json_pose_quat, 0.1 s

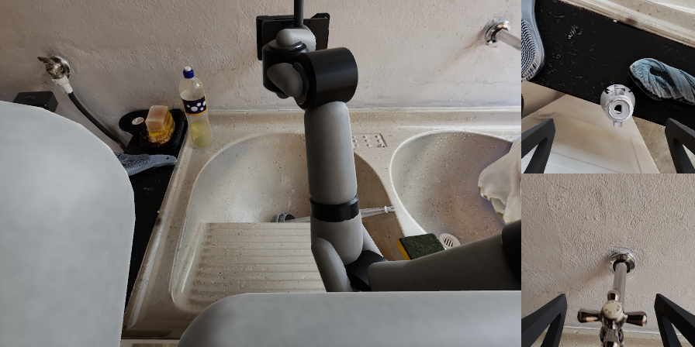R 584 13 321, 100 6 -6, 6 -100 1, 71. L 365 424 176, 11 -33 -94, -95 -31 -1, 89. Base. Camera 63 62 479, 69 1 -72, 0 -100 -1
{"right": {"position": [0.584, 0.013, 0.321], "rotation": [0.016, -0.729, -0.025, -0.684], "gripper": 0.071}, "left": {"position": [0.365, 0.424, 0.176], "rotation": [0.102, 0.796, -0.579, 0.145], "gripper": 0.089}, "base": [0.000, 0.000, 0.000]}

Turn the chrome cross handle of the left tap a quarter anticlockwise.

{"right": {"gripper": 0.069}}
